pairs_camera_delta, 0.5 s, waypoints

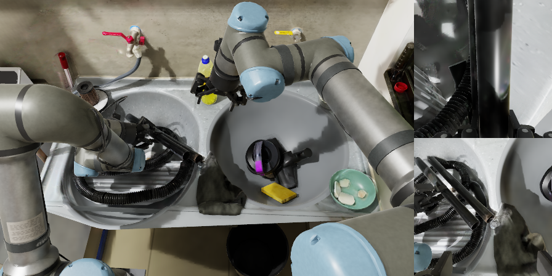R 22 -92 894, -19 46 87, 97 21 10, 87. L -189 -5 1216, 70 9 71, 33 -92 -21, 31. Camera 996, -5 -56 -83

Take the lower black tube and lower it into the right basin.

R: position x=+0 y=+0 z=+1 | L: position x=+110 y=-17 z=-146 rotation rx=+14.7 ry=+19.4 rz=+14.0 grip=-31
